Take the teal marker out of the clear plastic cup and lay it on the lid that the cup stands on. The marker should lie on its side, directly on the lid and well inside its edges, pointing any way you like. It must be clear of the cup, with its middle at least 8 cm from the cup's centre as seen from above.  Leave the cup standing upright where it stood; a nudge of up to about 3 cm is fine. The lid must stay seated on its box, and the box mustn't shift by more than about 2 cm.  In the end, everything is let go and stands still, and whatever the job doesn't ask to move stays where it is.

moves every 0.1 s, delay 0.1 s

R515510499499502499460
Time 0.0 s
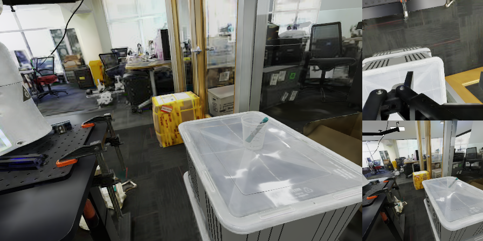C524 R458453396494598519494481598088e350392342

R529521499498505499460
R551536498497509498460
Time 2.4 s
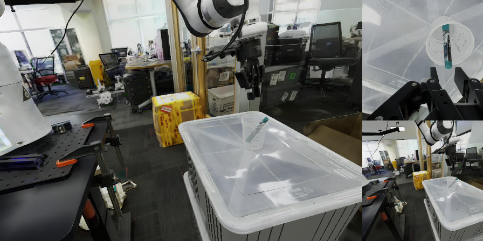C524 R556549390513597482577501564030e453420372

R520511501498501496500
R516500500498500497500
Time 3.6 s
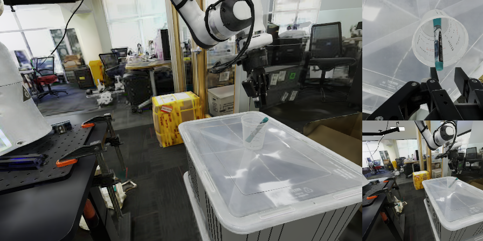C524 R563554390517597480577500563030e457427374

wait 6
R498513500500502500500
R498527501500504501500
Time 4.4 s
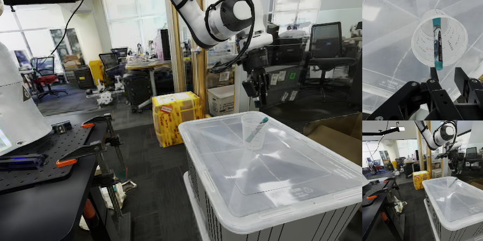C524 R563554390517597480577500563030e457427374

R498541501500504501500
R500550502500504500500
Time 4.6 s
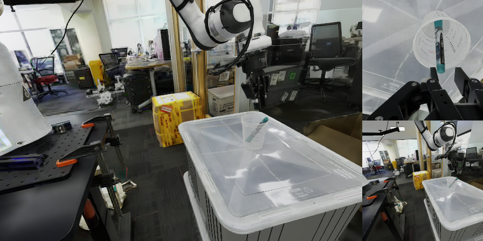C524 R562557390515597480579500562030e458429375

R504547502
R507540503
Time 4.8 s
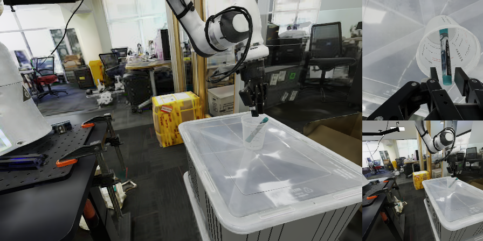C524 R560564390513597479580502560030e459433376

R509529504
R509521504501500497500
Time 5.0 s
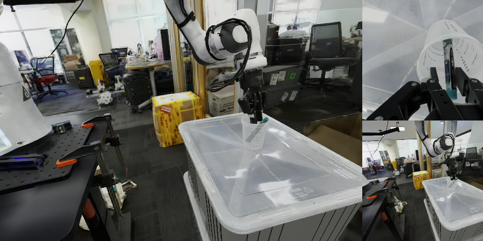C524 R560570390513597478580503559030e461437377

R509512504502500497500
R508506504502500497500
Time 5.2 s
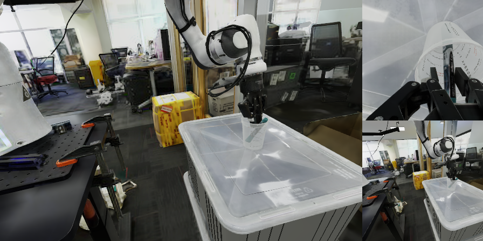C524 R560573390513597478580503559030e461439377

R507503503502500497500
R506501503
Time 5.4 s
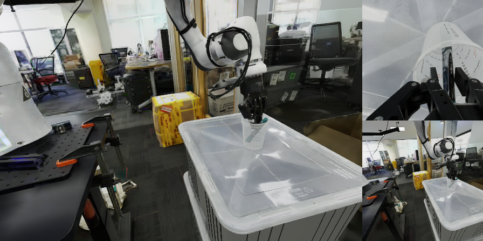C524 R560574390513597478580503559030e462440377

R506502503
R505502503
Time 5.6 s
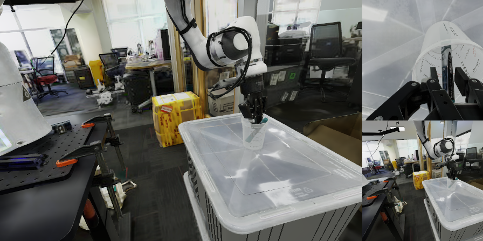C524 R561573390514597478580502559030e462440377

R504502502
R502502502
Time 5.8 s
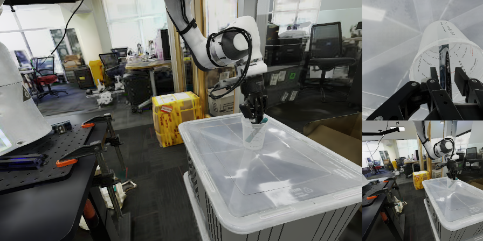C524 R562573390515596478580501560030e462441377

R501502501
hold
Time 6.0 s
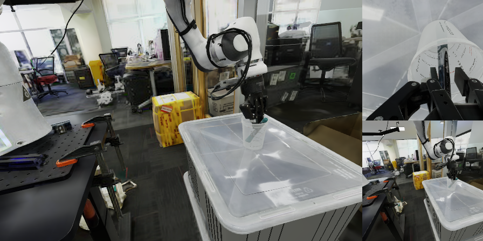C524 R562574390516596479580500560030e462441377

hold
hold
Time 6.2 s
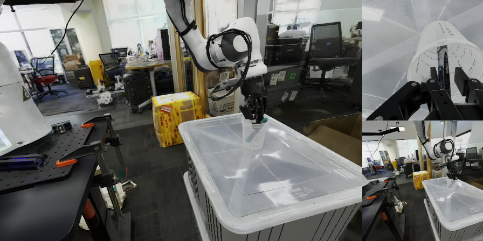C524 R562574391516597479580500559030e462441377

hold
hold
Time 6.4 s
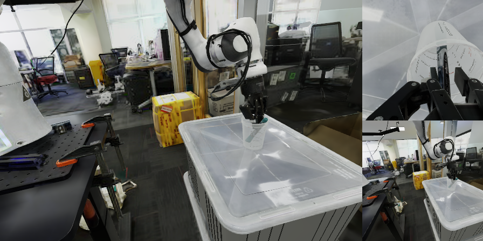C524 R562574391516597479581499559030e462441377

hold
R499500500500499501469
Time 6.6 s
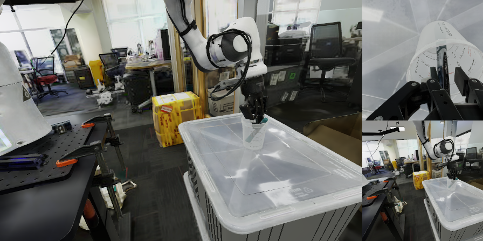C524 R562574391516597479581499559030e462441377

R499500500500499501469
R499499500500499501472
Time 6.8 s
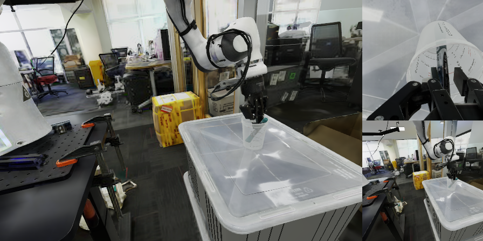C524 R562574391516597479581499559023e462441377

R499499500500499501482
R499499500500499501485
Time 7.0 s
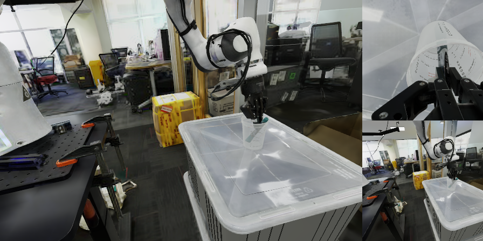C524 R562574391516597479581499559015e462441377

R499499500500499501485
R500485498500500501485
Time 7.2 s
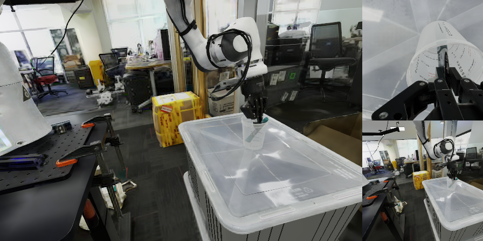C524 R562574391516597480580500560015e462441377

R501470497
R500445496
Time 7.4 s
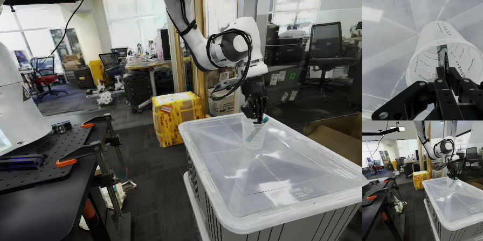C524 R563573391516597480580499560015e462441377

R499424493
R495417492
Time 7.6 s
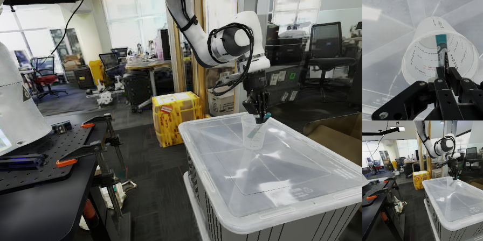C524 R565568391517597480580499560015e461438377

R489419492
R484438492
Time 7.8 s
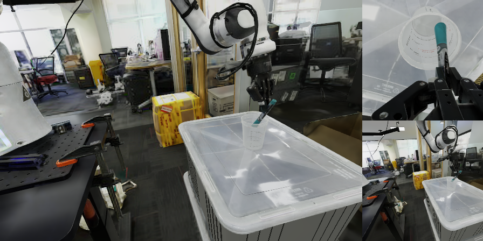C524 R567556391518596480580498560015e459432376

R481457493
R481477494
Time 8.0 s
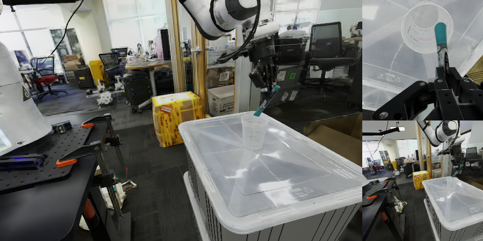C524 R568546391518596480580498560015e456426375

R482491495
R483497496
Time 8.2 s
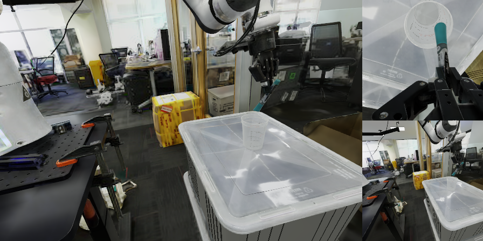C524 R567542390517596479580498560015e455424375

R485498497
R487497497
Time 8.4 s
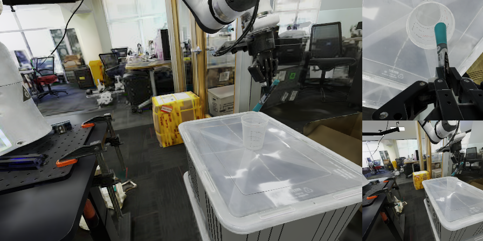C524 R566543390517596479580499560015e455424375

R488495498
R489495498
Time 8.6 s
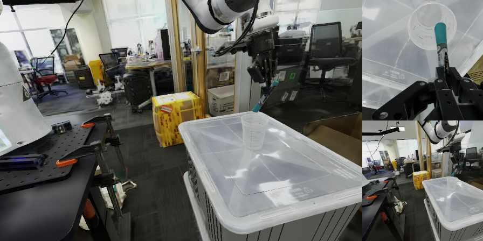C524 R565543390516597479580499560015e454423375

R491495498
R495496498
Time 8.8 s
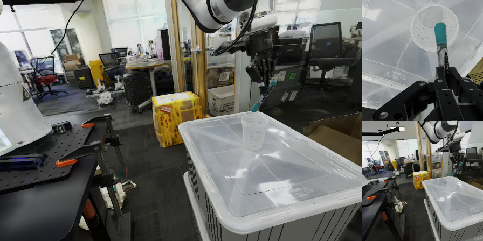C524 R564542390515597479580500560015e454422375

R498498498
hold
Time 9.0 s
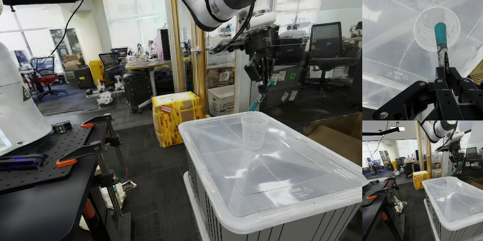C524 R563541389515597480580500559015e453421374

R501502499
R502502500
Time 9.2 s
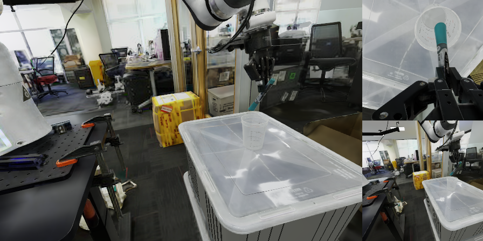C524 R562541389515597480581500559015e453420374

R502502500
R503501500
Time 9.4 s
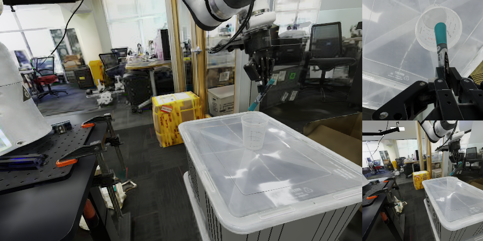C524 R562541389514597480581500559015e453420374

R503501500
R503501500
R503501500
R503501500
R487504491506500504490
R472506482513501508490
R455517473525503516490
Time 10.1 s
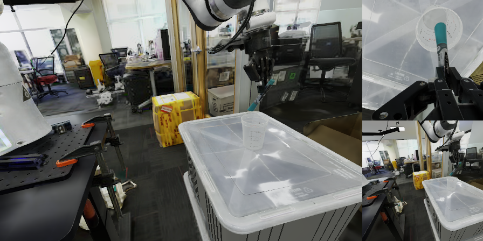C524 R561542389513597482580501559015e453420372

R446523467534505520490
R447532469539505523490
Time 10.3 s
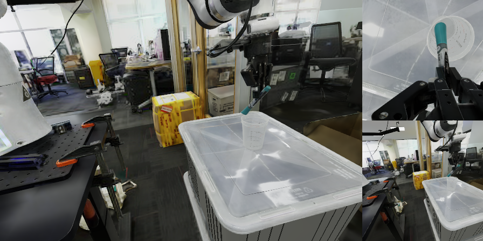C524 R555546385504600493581501558015e454419366

R451539474540506524490
R461549485541506525490
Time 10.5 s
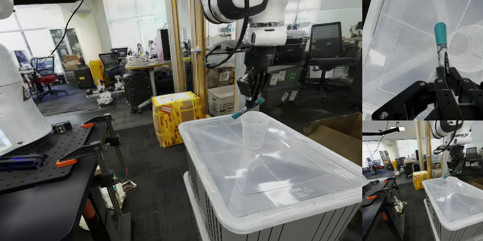C524 R547550379492599513583500556015e455419355

R471559495541506525490
R485571502541506524490
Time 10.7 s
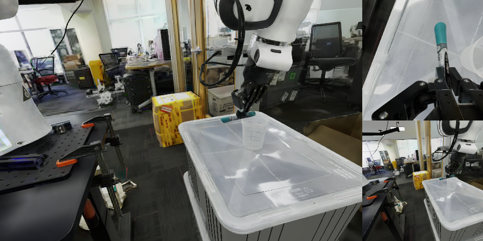C524 R539556374479592532584500554015e457424344

R495581506540506523490
R505580507529506516490
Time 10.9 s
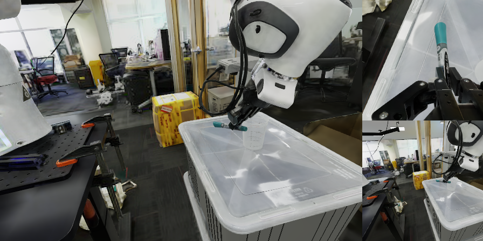C524 R533564373468581550585501552015e461435336

R512575508519505509490
R516558509509504503490
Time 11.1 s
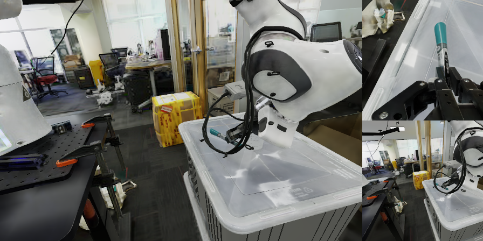C524 R531576372463569562586501551015e464452331

R515539510505502501490
R514523509
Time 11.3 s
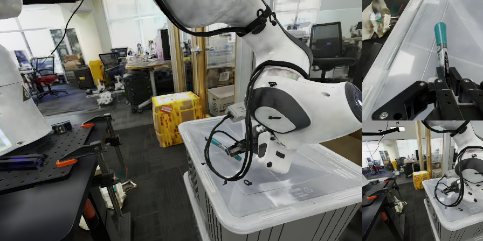C524 R532586373463566566587500549015e465463331

R512515506
R509510504
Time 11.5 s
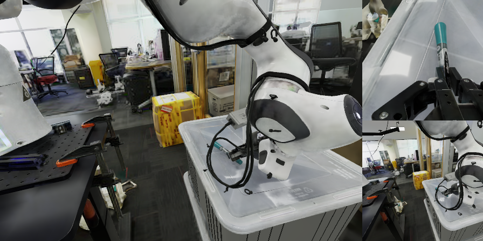C524 R534589374463565567587499549015e466468331

R506508504
R503507503
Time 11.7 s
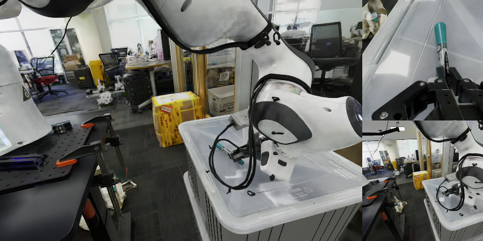C524 R535589374463565567587499549015e466470332

R502506503
R502506503
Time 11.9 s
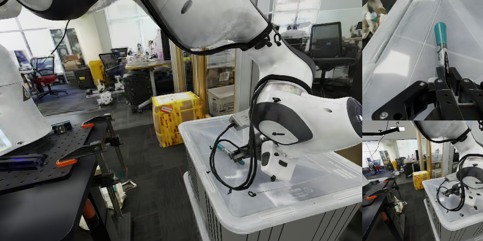C524 R535590374464565567587498549015e466471332

R501506503
R501505502
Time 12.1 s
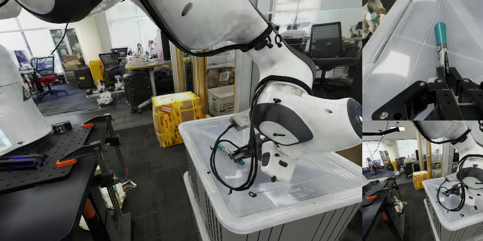C524 R535590374463564567587498549015e466472333

R500503501
hold
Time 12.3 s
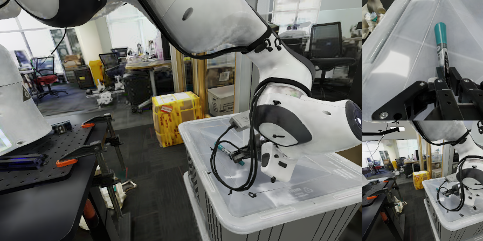C524 R535591375463564567587498549015e466473333

hold
hold
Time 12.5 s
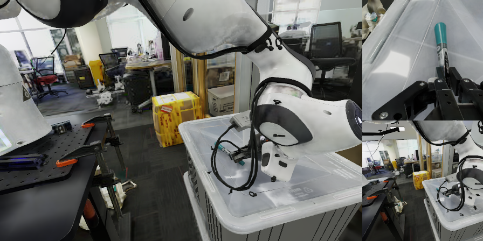C524 R535591375463564567587499549015e466473334

hold
hold
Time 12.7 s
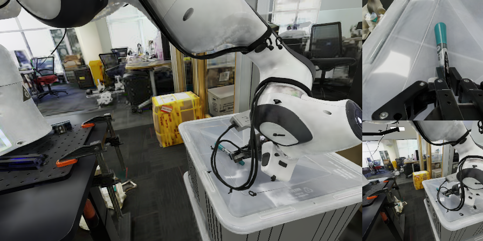C524 R536591375463564567587499549015e466473334

R500501499499500500533
R500500499499500500533
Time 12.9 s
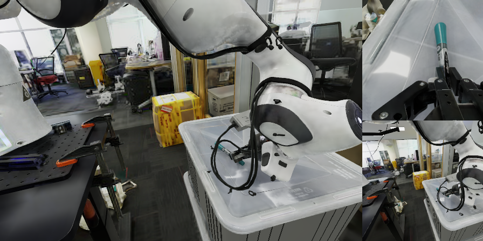C524 R536591375463564567587500549015e466473334

R500500499499500500533
R500499500500500500524
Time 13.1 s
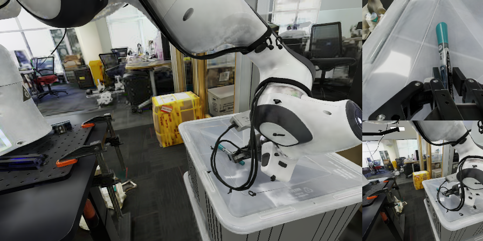C524 R535591375463565567587500549028e466473334

R504485494500500500514
R508471487499501500505
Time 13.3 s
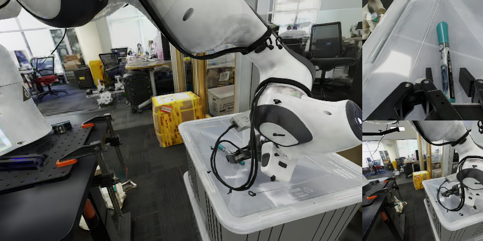C524 R535591375463565567587500549048e466473334

R514454476
R517440467
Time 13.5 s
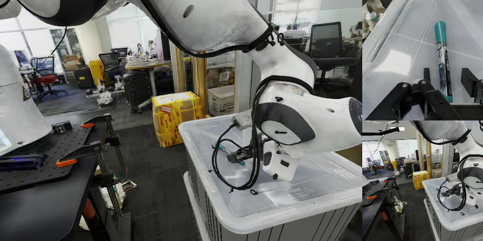C524 R537589373464566566588500548048e466472334

R516437464
R514442464
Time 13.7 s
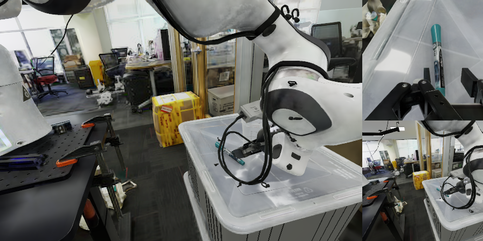C524 R540582369464566566588500548048e466469332

R507461476
R501479487
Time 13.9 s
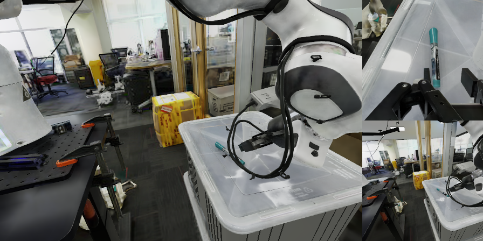C524 R543573364464566566588500547048e466466331

R497492496
R495498500
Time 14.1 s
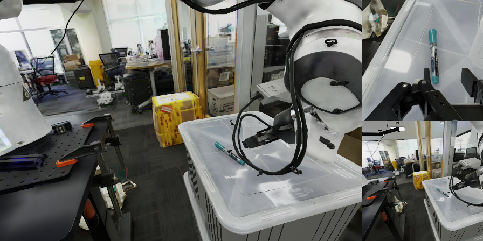C524 R544570362464566566588500547048e465464330

R496498499
R498499499
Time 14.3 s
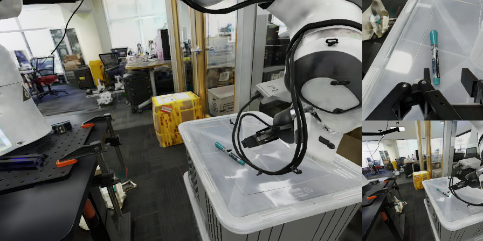C524 R543570362464566566588500548048e465464330

R498499499
R499499498
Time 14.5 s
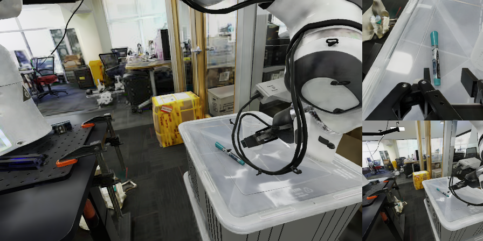C524 R543570362463565566588501548048e465464330

hold
hold
hold
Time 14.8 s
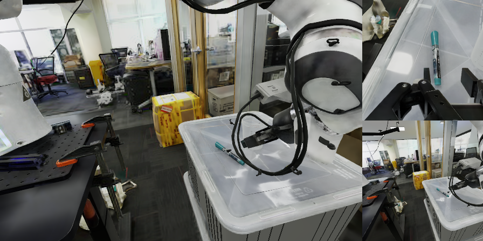C524 R543570361463565566588501548048e465464330

hold
hold
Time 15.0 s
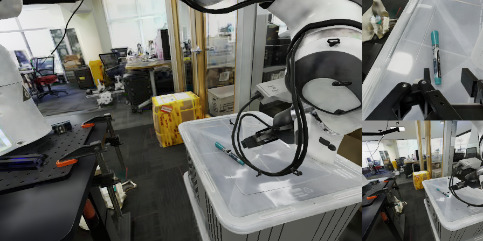C524 R543570361463565566588501548048e465464330

hold
hold
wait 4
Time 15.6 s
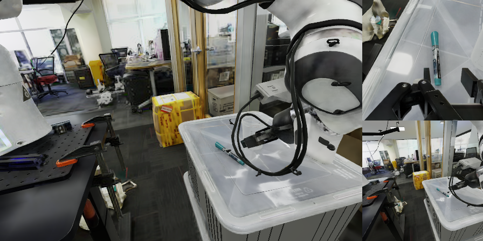C524 R543569362463565567588501548048e465464330

hold
hold
